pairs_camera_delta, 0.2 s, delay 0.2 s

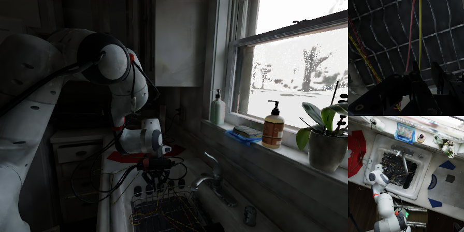R -79 349 815, 8 98 17, -100 8 5, 23. Camera 517, 3 -98 -22

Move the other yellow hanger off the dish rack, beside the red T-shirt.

position x=+2 y=-2 z=+10 rotation rx=+1.5 ry=+0.6 rz=-0.3 grip=-1
